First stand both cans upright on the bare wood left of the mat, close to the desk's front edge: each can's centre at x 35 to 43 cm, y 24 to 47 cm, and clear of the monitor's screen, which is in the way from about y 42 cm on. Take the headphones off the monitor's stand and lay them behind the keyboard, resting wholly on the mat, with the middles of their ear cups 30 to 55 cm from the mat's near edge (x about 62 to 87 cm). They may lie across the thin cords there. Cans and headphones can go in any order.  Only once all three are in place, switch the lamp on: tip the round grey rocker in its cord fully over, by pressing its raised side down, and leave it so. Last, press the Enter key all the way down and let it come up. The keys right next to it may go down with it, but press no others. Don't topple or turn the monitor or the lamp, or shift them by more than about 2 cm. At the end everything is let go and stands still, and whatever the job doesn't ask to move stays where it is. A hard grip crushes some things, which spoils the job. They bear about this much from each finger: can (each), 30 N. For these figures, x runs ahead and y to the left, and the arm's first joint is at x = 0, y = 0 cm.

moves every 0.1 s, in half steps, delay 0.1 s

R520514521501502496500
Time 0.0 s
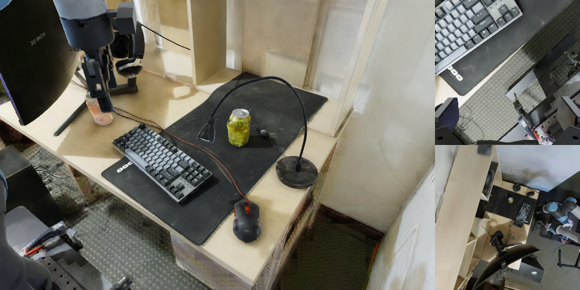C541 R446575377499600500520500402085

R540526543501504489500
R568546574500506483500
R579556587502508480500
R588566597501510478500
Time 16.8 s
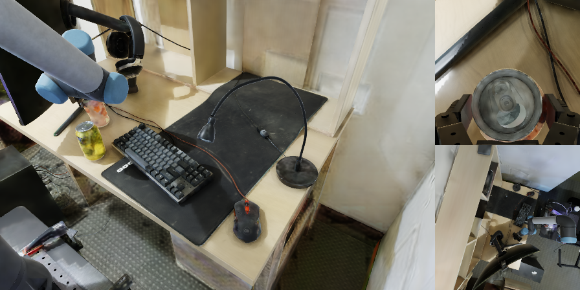C541 R387633469472587541583500556061

R498458482
R498456482
R499470490
R501484496
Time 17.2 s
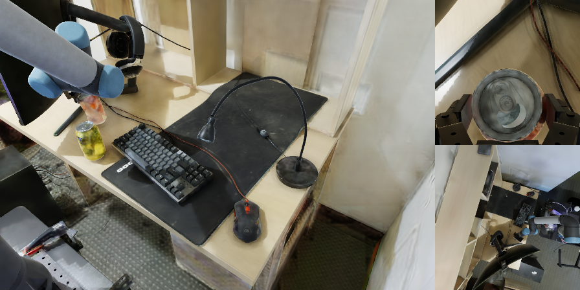C541 R386627466472587541583501556061

R500496500
R500494500
R500494500
R501494502
R501496502
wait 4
R497498473
R492498446502498499500
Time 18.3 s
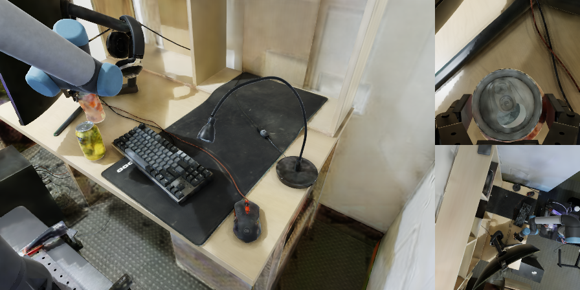C541 R386626466472587541583501556061

R485498406500496500500
R482500386500494500500
R484518404
R490538440
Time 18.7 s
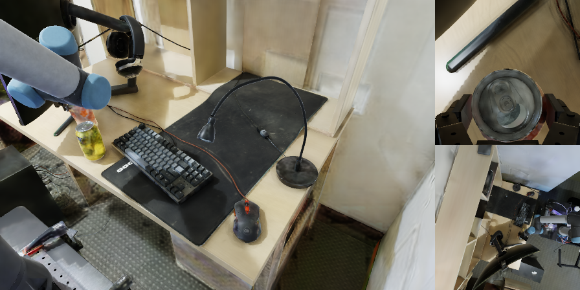C541 R384626449471587541581500558061

R496544476
R498540488
R499524496
R499514496
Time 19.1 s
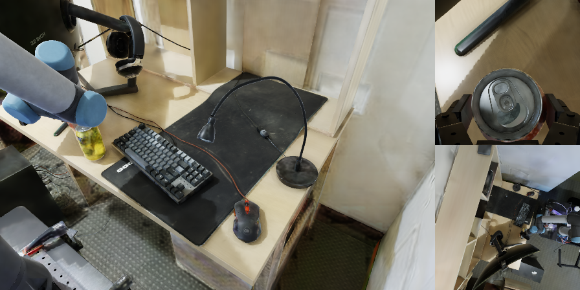C541 R383632444471586541581500559061

R499506496498498501524
R499506496498498501524
R499506498500498500522
R499506498500500500509
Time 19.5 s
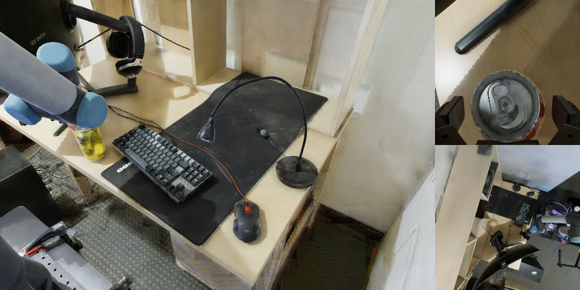C541 R383632444470586541581500559080

R499504498
hold
hold
hold
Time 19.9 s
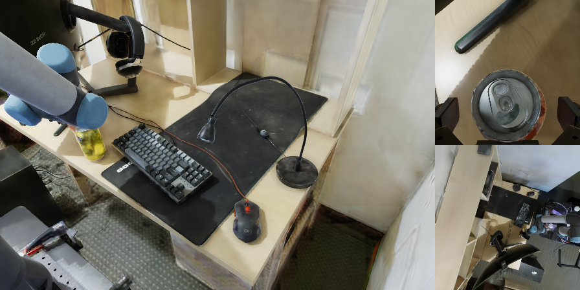C541 R383633444470586541581500559085

hold
R505470496
R510438492
R522410507499512498500
R530406526499524498500
R544426559499546498492
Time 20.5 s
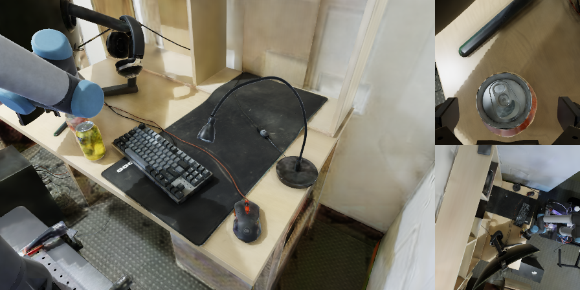C541 R385623444472587541583500556085

R549450581497558499492
R552466596497568497487
R551466599497568497494
R552466596497570497489
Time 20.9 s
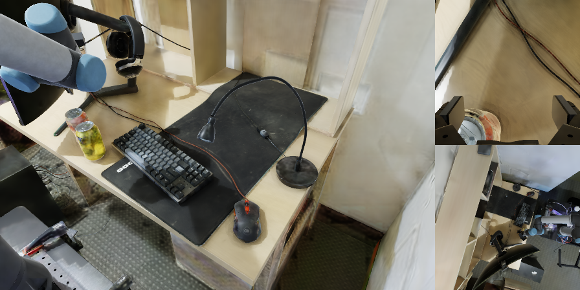C541 R394614458490588546597500523073

R552468596497570497494
R552468596497570497489
R550470597497568497494
R550468597497568497489
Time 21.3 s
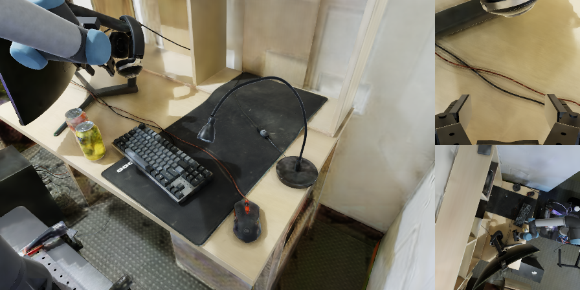C541 R404608475512589544598498478061

R550470595497568497494
R548470589497566497490
R546474584497562497495
R535478564497548497493
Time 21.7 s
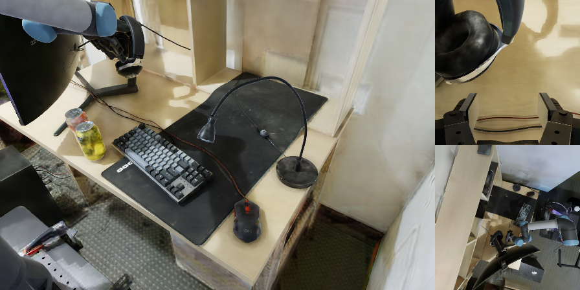C541 R412603490528590534583495444052

R526484550499536498500
R510492524500518500500
R504496511500508500500
hold
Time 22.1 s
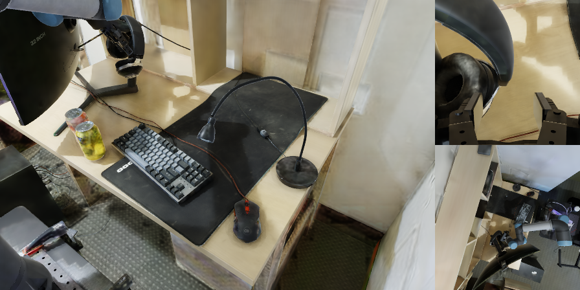C541 R417600500537590525566493425045

hold
hold
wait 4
R511516509
R525532517
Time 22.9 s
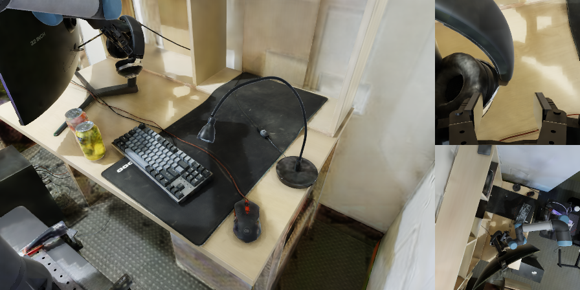C541 R417600500537590524566493425045

R538536525
R541528528
R541520533
R541518533
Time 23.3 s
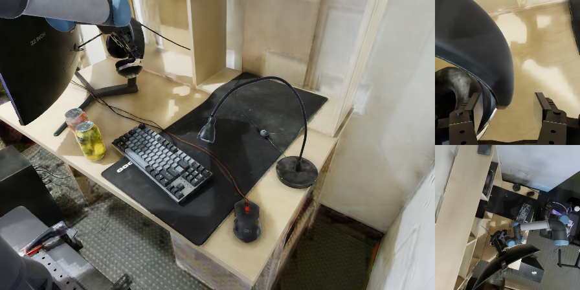C541 R423606505537590524565493425045

R526510521500500500460
R513506508500500500460
R502500499500500500460
R502500499500500500474
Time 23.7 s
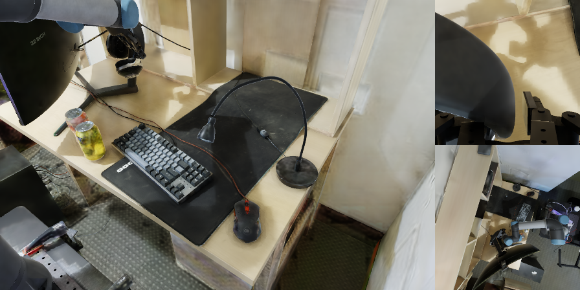C541 R427608508537590524565493425021

R500500500500498500486
R500500500500498500487
R500500500500500500488
R500500500500500500488
